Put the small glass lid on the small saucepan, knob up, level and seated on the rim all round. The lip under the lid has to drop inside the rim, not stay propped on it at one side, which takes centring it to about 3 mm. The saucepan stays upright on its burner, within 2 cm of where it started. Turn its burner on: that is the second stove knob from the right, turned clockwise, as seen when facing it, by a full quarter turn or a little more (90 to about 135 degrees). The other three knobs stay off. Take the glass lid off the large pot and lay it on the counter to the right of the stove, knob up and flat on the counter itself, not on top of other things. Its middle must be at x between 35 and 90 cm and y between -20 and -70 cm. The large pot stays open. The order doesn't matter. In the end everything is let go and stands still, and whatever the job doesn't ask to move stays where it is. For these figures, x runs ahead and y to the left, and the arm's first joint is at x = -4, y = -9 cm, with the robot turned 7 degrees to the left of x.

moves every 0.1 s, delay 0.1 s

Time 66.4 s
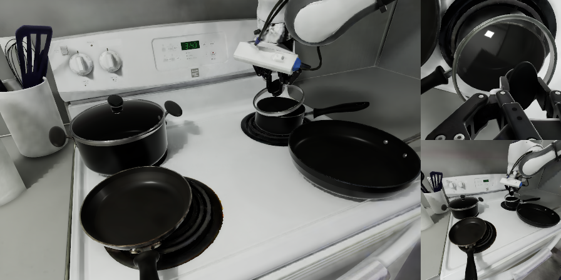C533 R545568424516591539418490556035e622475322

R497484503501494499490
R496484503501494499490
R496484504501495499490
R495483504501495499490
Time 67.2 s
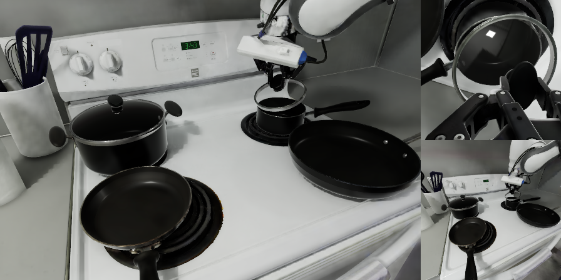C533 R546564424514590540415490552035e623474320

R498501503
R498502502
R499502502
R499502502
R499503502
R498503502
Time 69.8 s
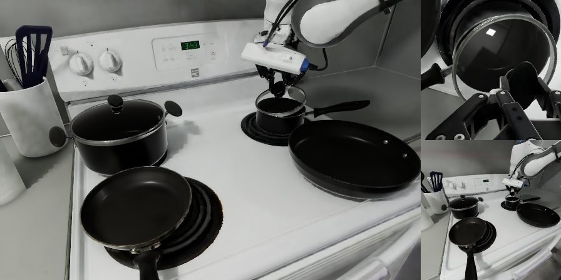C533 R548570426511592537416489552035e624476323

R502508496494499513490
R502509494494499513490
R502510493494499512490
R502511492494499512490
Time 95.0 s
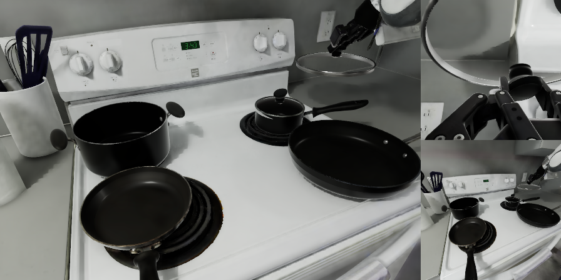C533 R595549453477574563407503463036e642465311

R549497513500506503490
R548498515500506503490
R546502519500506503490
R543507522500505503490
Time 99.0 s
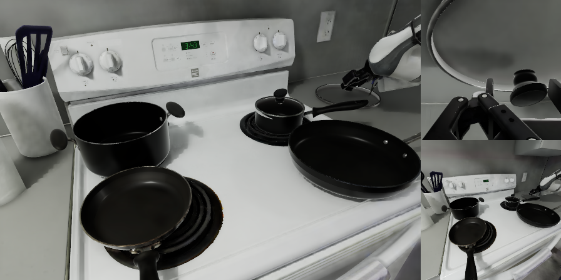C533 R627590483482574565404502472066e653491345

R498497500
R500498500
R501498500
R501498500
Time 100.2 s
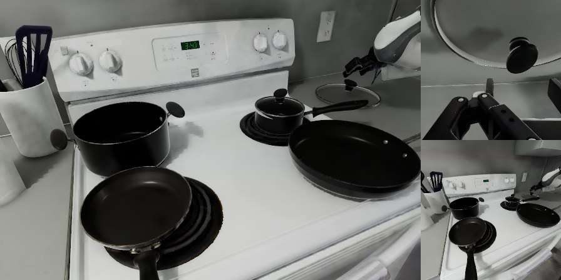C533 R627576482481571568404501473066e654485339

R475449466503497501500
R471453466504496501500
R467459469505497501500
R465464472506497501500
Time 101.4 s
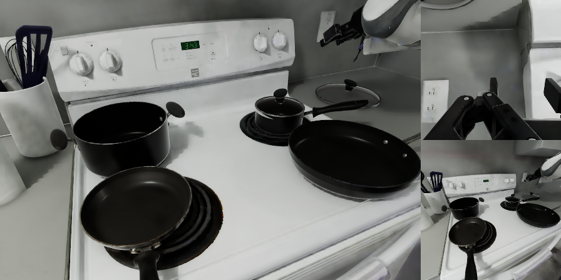C533 R592547466470557577407499464058e644471323

R457493494505500501500
R456491495505500502493
R454490496506499502493
R454489498506499502495
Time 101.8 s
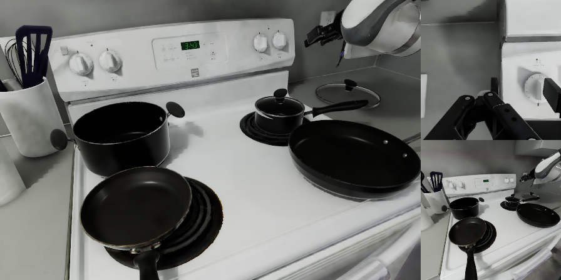C533 R580546463469554579407499464056e637472322

R454490500506499502500
R454492502506499501500
R455494504506498501500
R464498507506498500500
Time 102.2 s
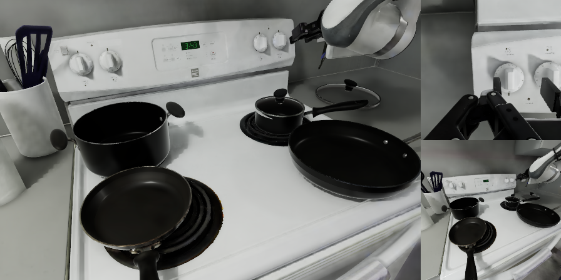C533 R565542459466549581407497463051e629472320

R470499509505499499494
R476500511505499498494
R477499511505499498500
R477499510505499498500
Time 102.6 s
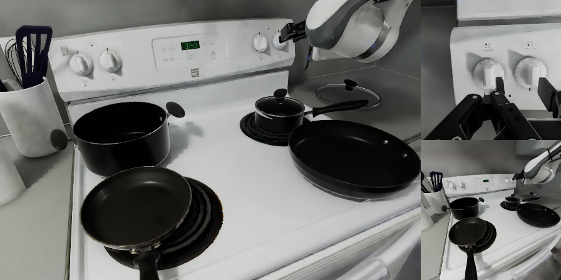C533 R557542458465546581408496462045e625474320

R480500510505499498500
R482500510504499498500
R484500510504499498500
R485499509504499498500
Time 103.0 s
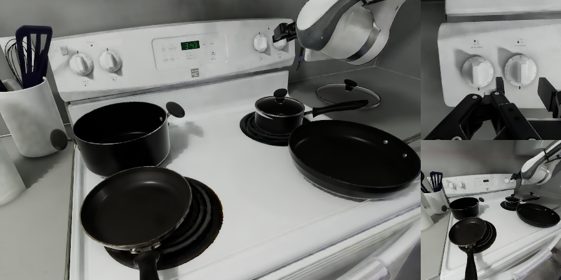C533 R552541457464544582408496461045e622475321

R485499509504499498500
R486500509504499498500
R489501509504499498500
R491501509504499498500
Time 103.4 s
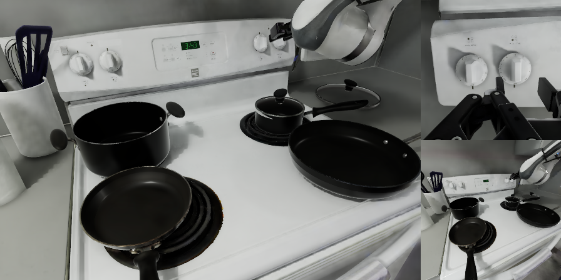C533 R550541457463544582408496461045e620476321

R493501510503499497500
R493501509503499497500
R493501509503499498500
R493501508503499498500
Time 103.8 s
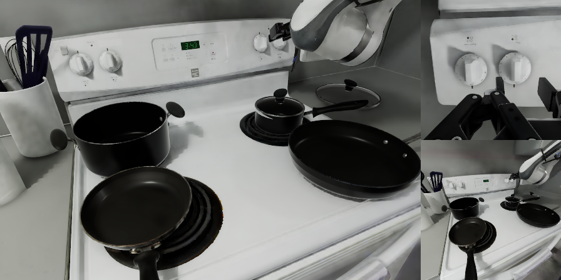C533 R550541458464543583408497461045e620476321

R493502508502499498500
R495501506
R497500504
hold
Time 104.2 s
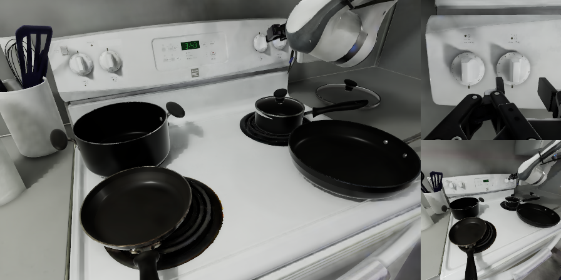C533 R548541459463542583408499460045e619478323

hold
R502499499
R502500498
R501500498
R501500498
R501500498
R501500498
R501500498
R501500498
R496504506
R493507513
R491508516
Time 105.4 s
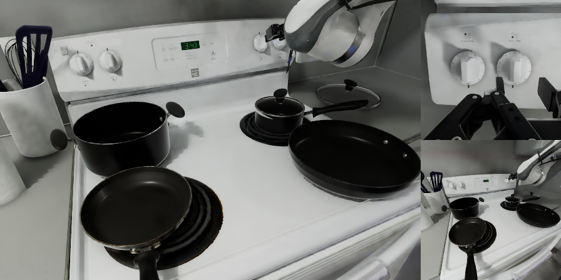C533 R548541460464542583408499460045e618478323

R489510520
R488511521
R488510521
R489509519
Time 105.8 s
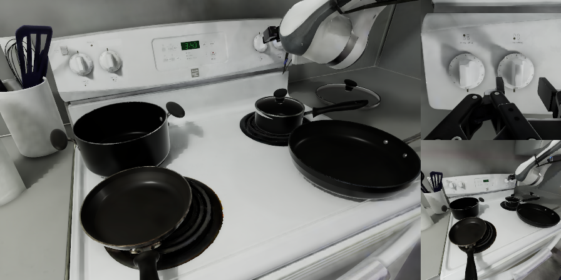C533 R546543464464542583408500460045e616481325

R490508517
R491507516
R491507515
R491507515
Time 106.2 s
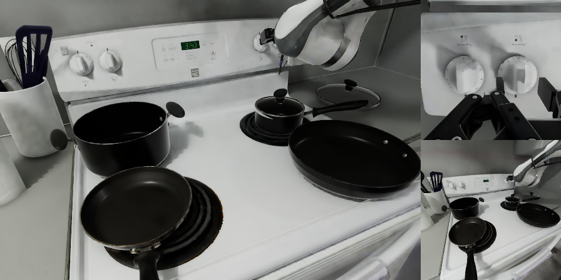C533 R545544467464541584408500461045e614484328

R492506512
R493505510
R494504508
R495504506
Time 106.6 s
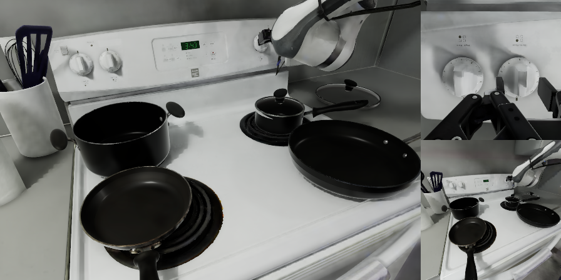C533 R544545469464541584408500461045e613485329

R496504505
R496504505499500500460
R497503505499500500460
R497502504500500500460
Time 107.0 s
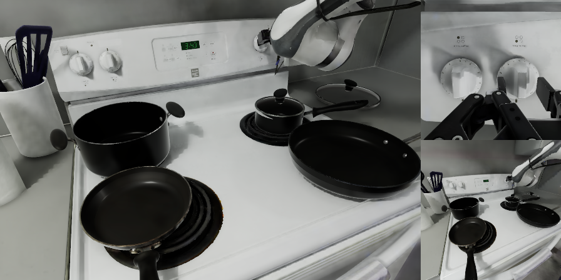C533 R543546470464542583408500460036e613486329

R498501502500500500469
R500501501500500500479
R501500500500500500486
R501500500500500500486
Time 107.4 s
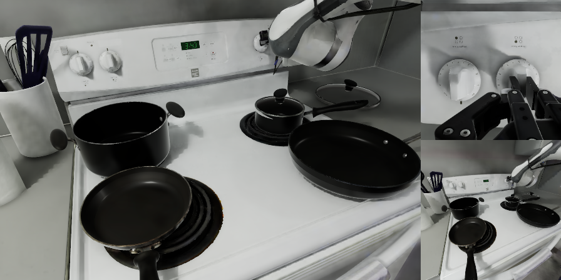C533 R542546470464542583408500460014e612487330

R500500500500500500486
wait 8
R501500500493508516490
R501500500486516531490
R501500500479524549490
R501500500475529559490
R501501501472532565490
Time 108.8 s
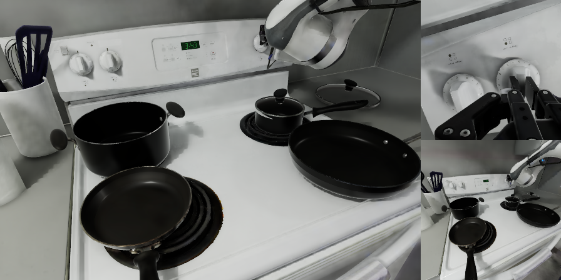C533 R542546470464543583408467477014e612487331

R501501501472534567490
R500501501471535568490
R500500500471536568490
R500500500472535566490
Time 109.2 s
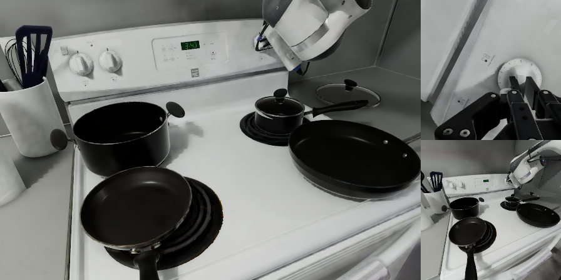C533 R543546470463543582448417520015e616488334

R500500501473534563490
R500500501481524545490
R500500501489515527490
R499500501495508514490e500502502
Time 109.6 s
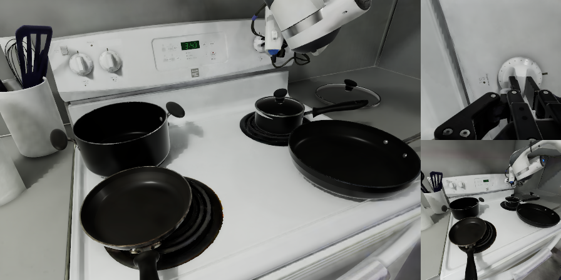C533 R543546470463543582502412547015e618490337

R499500501498505508490e498502500
R499500501499503505490
R499500501500502503530
R499500501500501502530
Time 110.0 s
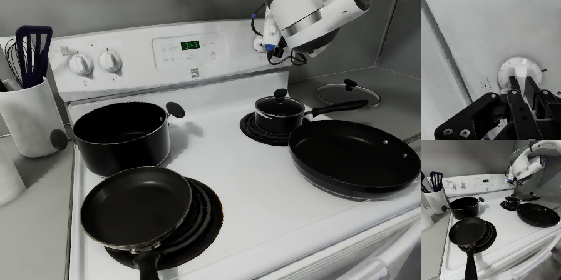C533 R543546470463543582514415551014e619490337

R499500501500501501530
R499498501501501501521
R498496500501501501511
R498496499
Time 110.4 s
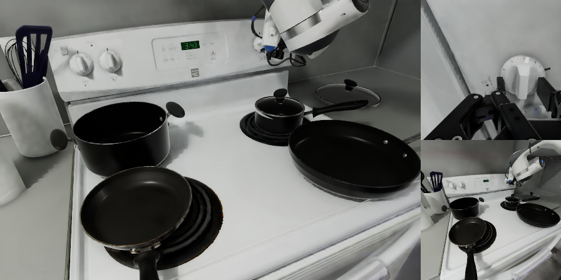C533 R543547471464543583515415551043e618491337

R501497499
R502498499
R503498499
R503498499
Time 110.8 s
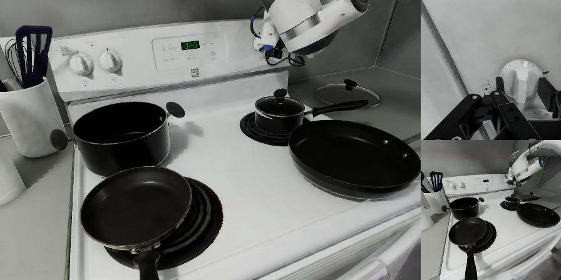C533 R542547470463543583516415551045e618491337

R502499499
hold
hold
R505495488
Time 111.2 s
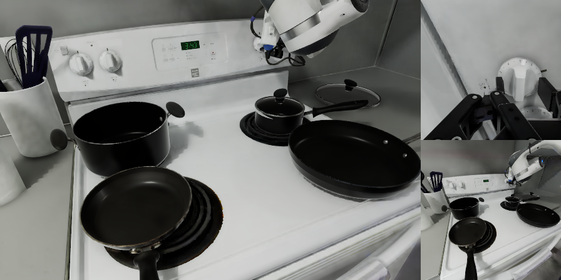C533 R542546471464542583516415550045e618491337

R508491481
R510489474
R512489471
R511492474
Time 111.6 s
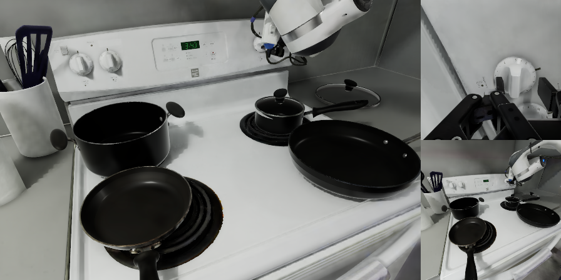C533 R543544468465541584517414549045e619489336

R511494476498498499500
R510496478e510477480
R510497479e508479481
R509498480
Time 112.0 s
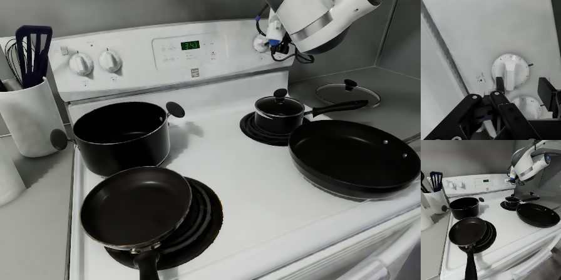C533 R545541464465540584517414548045e622485334

R509499480498498499500
R508498481498498499500
R509498482
R509499486
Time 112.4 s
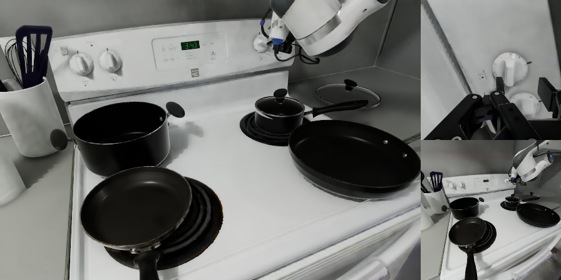C533 R546540461464541584517414549045e623482331

R507500488e504488487
R506501490e503490489
R504502491
R503502491498498499500
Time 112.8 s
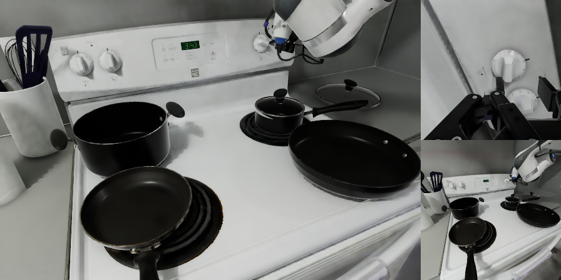C533 R547539460465540584517414548045e623480329

R502502492498498499500
R502501493
R502500495
R501500497
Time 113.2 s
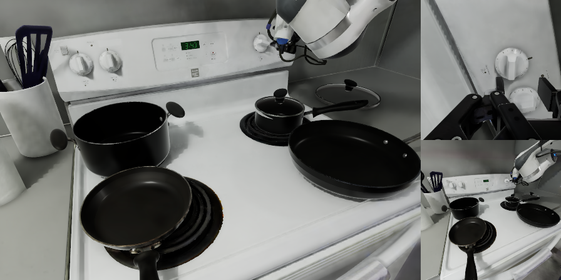C533 R548540458464542584516415549045e624479328

hold
hold
R499501502
R499501502
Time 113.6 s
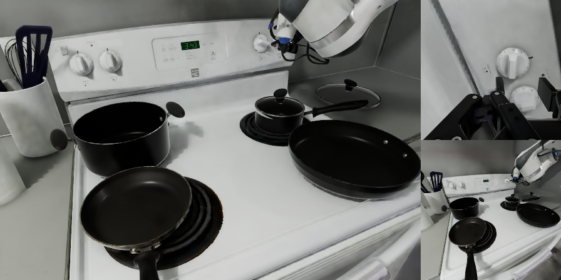C533 R548540457464542583516415550045e624478327

R499500503
R499500503
R499500503
R499500502
R499500502
R499500502
R499500502
R499500502
R499500502
R499500502
R499500502
R499500502
R499500502
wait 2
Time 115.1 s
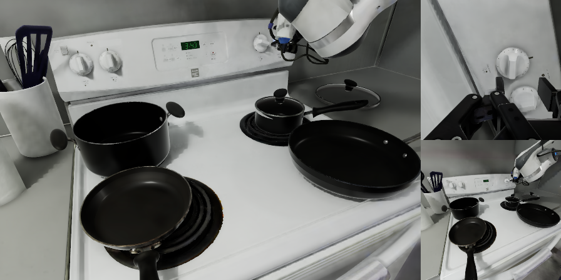C533 R548540458464542583516415550045e624478327

done
